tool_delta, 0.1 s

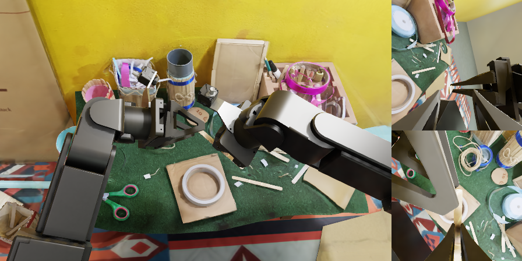R 77 548 322, -41 88 24, 51 0 86, 7. L 26 522 339, 93 34 15, 37 -89 -25, 42. Camera 738, 5 84 54, 100 -6 0

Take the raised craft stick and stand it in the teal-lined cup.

R502500499500501500493 L499489506504497499499
